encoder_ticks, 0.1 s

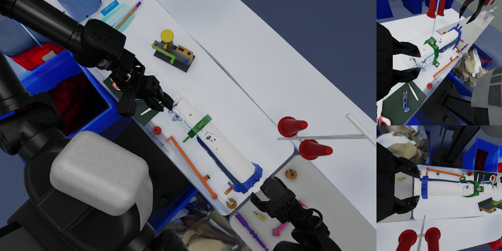R joints -20 -112 24 -125 -38 19 64, 329 -370 288, 1 26 -97, 100 -3 1, 61. L joints 35 124 24 -142 27 3 -26, 288 66 258, 2 -57 -82, -66 61 -44, 33. Camera 263 -78 1104, 5 5 -100, 71 -70 0
1822,776,2326,626,1611,2263,2771,61,2450,3457,2318,431,2360,2086,1755,33

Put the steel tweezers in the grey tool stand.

1824,777,2323,626,1611,2264,2773,62,2374,3356,2177,392,2129,2029,1725,31
